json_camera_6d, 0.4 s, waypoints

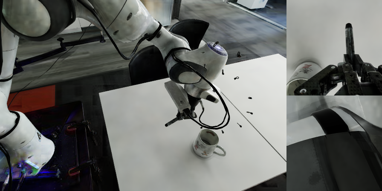R 163 92 739, -17 68 71, -31 -72 62, 15. Camera 763, 1 -70 -72
{"arm": {"position": [0.163, 0.092, 0.739], "rotation": [-0.935, 0.118, -0.335, -0.312, -0.724, 0.615], "gripper": 0.015}}

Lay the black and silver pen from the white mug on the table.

{"arm": {"position": [0.086, 0.140, 0.832], "rotation": [-0.806, -0.194, -0.559, -0.294, -0.688, 0.663], "gripper": 0.000}}
